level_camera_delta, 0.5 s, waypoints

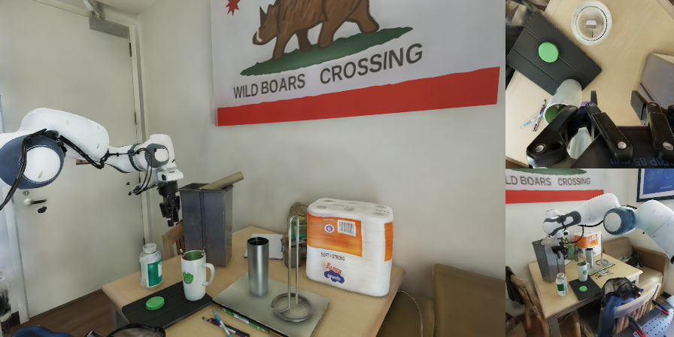R -321 316 963, 11 99 -1, 8 1 100, 50. Camera 569, 0 11 99, 100 2 0

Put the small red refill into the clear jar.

R500497500501500500500
